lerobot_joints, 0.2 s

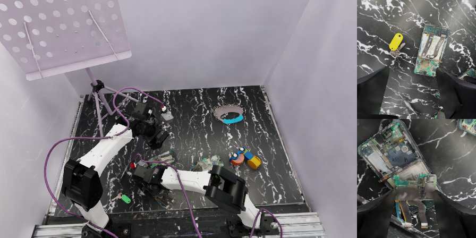R joints 69 118 85 -38 6 24, 165 96 23, 23 24 -94, 69 -72 -2, 60. L joints -27 104 89 -47 16 26, 361 89 139, 27 -44 -86, -84 -55 2, 77. Camera -93 -18 974, 56 0 -83, -4 -100 -3
{"right_j1.pos": 68.8, "right_j2.pos": 118.5, "right_j3.pos": 85.4, "right_j4.pos": -38.4, "right_j5.pos": 6.4, "right_j6.pos": 24.4, "right_grip.pos": 65, "left_j1.pos": -26.9, "left_j2.pos": 103.8, "left_j3.pos": 88.7, "left_j4.pos": -47.3, "left_j5.pos": 15.6, "left_j6.pos": 25.6, "left_grip.pos": 84}

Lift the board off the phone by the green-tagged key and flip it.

{"right_j1.pos": 69.2, "right_j2.pos": 109.3, "right_j3.pos": 79.9, "right_j4.pos": -33.9, "right_j5.pos": 6.0, "right_j6.pos": 20.8, "right_grip.pos": 59, "left_j1.pos": -21.0, "left_j2.pos": 105.9, "left_j3.pos": 95.1, "left_j4.pos": -57.9, "left_j5.pos": 31.2, "left_j6.pos": 17.0, "left_grip.pos": 83}
